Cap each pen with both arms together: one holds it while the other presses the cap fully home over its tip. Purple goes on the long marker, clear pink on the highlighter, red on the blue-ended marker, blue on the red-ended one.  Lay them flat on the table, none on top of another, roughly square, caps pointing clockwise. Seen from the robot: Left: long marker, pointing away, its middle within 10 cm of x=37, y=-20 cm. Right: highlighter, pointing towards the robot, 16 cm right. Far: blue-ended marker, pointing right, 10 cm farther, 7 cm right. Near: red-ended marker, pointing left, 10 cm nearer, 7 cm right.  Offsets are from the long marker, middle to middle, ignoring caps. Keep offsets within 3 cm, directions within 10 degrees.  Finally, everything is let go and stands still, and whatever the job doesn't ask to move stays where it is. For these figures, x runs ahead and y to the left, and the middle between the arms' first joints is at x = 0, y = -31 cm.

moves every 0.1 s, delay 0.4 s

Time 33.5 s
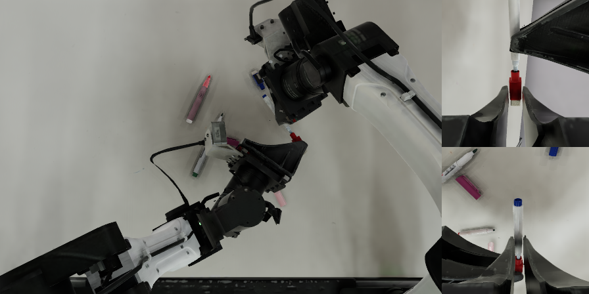C579 R524671296467594508580523556008 L533671284552523582524404512012

R519510468485500491493 L463497537503479502490
R519510467485500491493 L463497537503479502490
R521510463484500490493 L460497539503477502490
R522511460482500489493 L457497541504475502490
R524511458481500489493 L454497543504474502490
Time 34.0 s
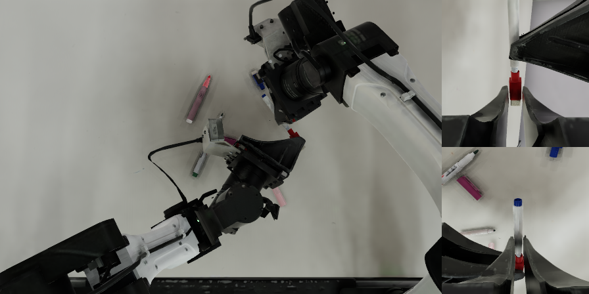C579 R524671296467594508580523556008 L532671286551523583523404512012

R525511456480500488493 L452496545504473502490
R526512453479500488493 L450496546504472502490
R527512451478500487493 L448496547504471502490
R528512450478500487493 L448496546504471503490
R529512449477500486493 L448496547504471503490
R529512449477500486493 L448496547504471503490
R529512449477500486493 L448496546504471503490
R529512449477500486493 L448496546504471503490
R529512449477500486493 L448496546504471502490
R529512449477500486493 L448496546504471502490
R529512449477500486493 L448496546504471502490
R529512449477500486493 L448496546504471503490
R529512449477500486493 L448496546504471503490
R525511455480500488493 L455496541504474502490
R522509462483500490493 L461497535503478502490
R515507473488500493493 L472498525502484501490
R509504484493500496493 L484499515501491501490
R508504487494500496493 L486499513501492501490
R505502493497500498493 L491500508501495500490
R502501499500500499493 L497500503500499500490
R502501499 L497500503500499500530
R502501498 L497500504500498500530
R502501498 L496500504500498500527
R502501498 L497500504
R502501499 L497500504
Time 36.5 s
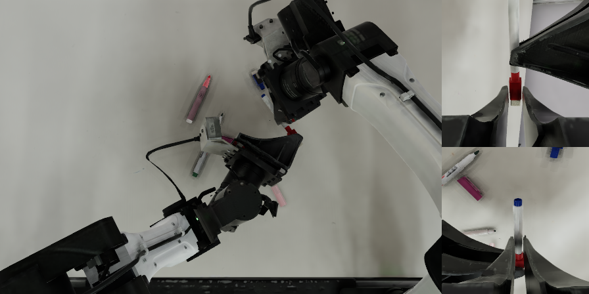C579 R524671296467594508580523556008 L531671287550522584523403512013

L496500504
L497500504
L497500504
L498500503
L496499496
L494498491
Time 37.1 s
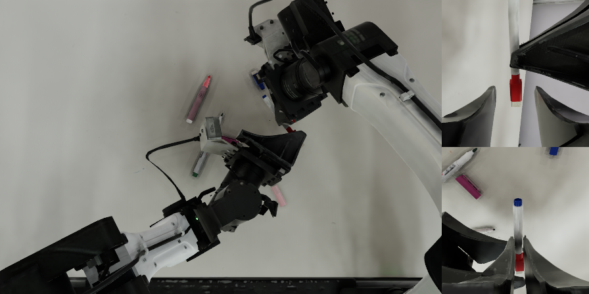C579 R524671296468594508580522556008 L531671287550522584523404512041

R497501502501498499493 L490496483500500500526
R494502506503496498493 L491488478501500498526
R485503515507491496493 L490482482501502499519
R477504524512486494493 L492481486501503500500
R469505531516482492493 L482486492499506507500
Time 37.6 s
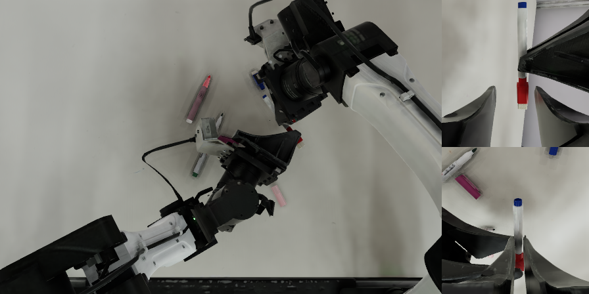C579 R524671296468594508580522556008 L528673287547525585526404513044

R467505534518480491493 L473494493497509515500
R467504539520479491493 L463501494495511522500
R468504542521479491493 L459504495495513525500
R468503542521479491493 L459510491493515528500
R468503542521479491493 L458517488492516531500
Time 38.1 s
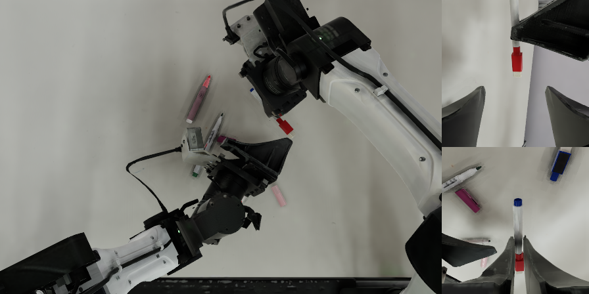C579 R518672301473595512573512567008 L521670282547526584529405513067

R467502542522479491493 L457520486491517532500
R467502543522479491493 L456521484490517532500
R466502543522479491493 L455520484490517532500
R465501544523478491493 L455518484490517531500
R465501543523478491493 L457513486491517530500
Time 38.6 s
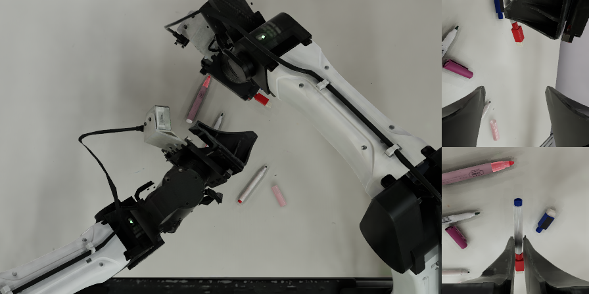C579 R506675313478594525554490584008 L505667285545542579554417513067

R465500542523478491493 L459506489492517528500
R464498542522479491493 L461500493493517527500
R465497542522480492493 L461497494493517527500
R472500534518484493493 L461497494493517526500
R481504524513488495493 L464497493493516524500
